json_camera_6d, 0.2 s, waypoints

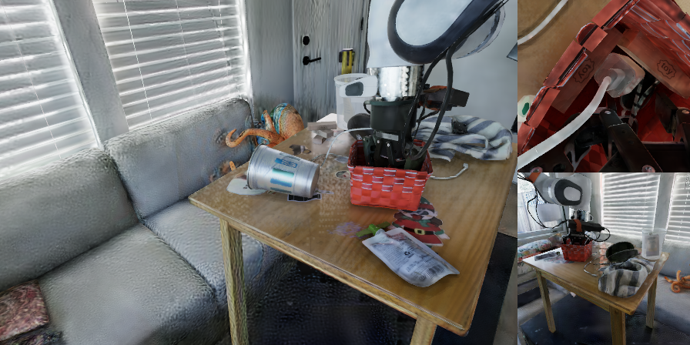R 243 31 591, 8 95 30, 30 27 -92, 44. Camera 346, -7 -88 -48
{"arm": {"position": [0.243, 0.031, 0.591], "rotation": [0.951, -0.165, 0.260, 0.297, 0.266, -0.917], "gripper": 0.044}}

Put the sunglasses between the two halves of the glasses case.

{"arm": {"position": [0.245, 0.029, 0.590], "rotation": [0.952, -0.163, 0.258, 0.295, 0.268, -0.917], "gripper": 0.044}}
